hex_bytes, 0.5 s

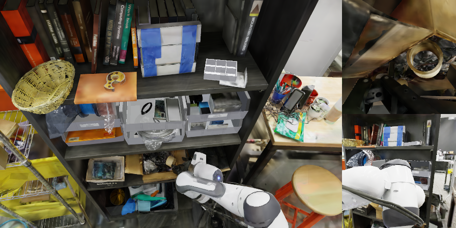R 50 1163 588, -49 67 55, -78 -6 -63, 76. Camera 1053, 1 77 63, 100 -1 0

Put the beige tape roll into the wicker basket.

7C98318D77658E15F3226
